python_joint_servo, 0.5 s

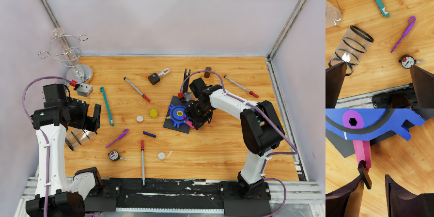R joints 28 105 70 -45 -9 -17, 285 -135 41, 7 21 -97, 71 -70 -11, 31. L joints 14 57 62 -63 16 25, 218 325 205, 55 -15 -82, -26 -97 1, 93. Camera -163 7 962, 50 3 -86, 2 -100 -2
right.servo_j([0.488, 1.828, 1.218, -0.784, -0.152, -0.291])
right.gripper.move(0.031)
left.servo_j([0.251, 0.996, 1.082, -1.105, 0.283, 0.440])
left.gripper.move(0.093)

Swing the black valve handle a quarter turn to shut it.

right.servo_j([0.478, 1.877, 1.297, -0.771, -0.148, -0.302])
right.gripper.move(0.032)
